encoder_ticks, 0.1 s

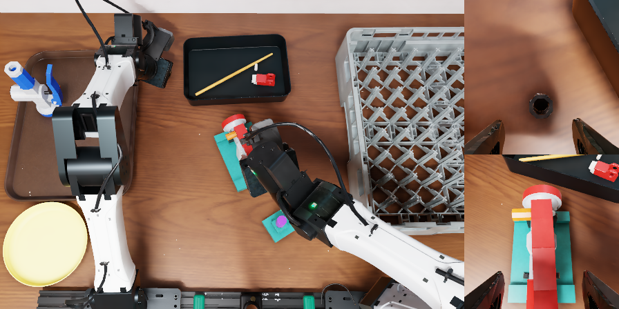R joints 48 80 48 -15 17 17, 293 -7 151, 66 29 -70, 40 -92 -1, 52. L joints 1 137 105 -32 13 22, 563 230 34, 45 -20 -87, -40 -92 0, 45. Camera 29 38 898, 34 1 -94, 1 -100 0
2597,2962,2598,1883,2238,2247,52,2059,3606,3248,1679,2192,2296,45

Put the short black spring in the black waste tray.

2597,2962,2598,1883,2238,2247,53,2055,3619,3255,1691,2191,2293,46
